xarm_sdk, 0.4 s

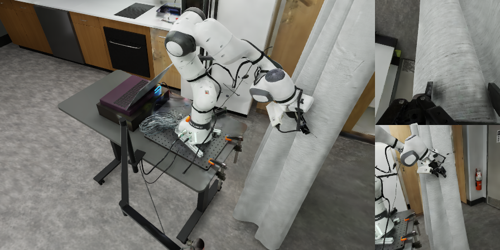R 80 -491 314, 33 -51 -80, 85 53 1, 72. Camera -857 -468 1075, 60 39 -70, 55 -84 0
arm.set_servo_cartesian([79.9, -491.3, 313.6, 178.9, 37.1, 121.1])
arm.set_gripper_position(689)

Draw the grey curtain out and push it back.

arm.set_servo_cartesian([98.2, -490.8, 313.6, 179.5, 37.0, 120.5])
arm.set_gripper_position(616)
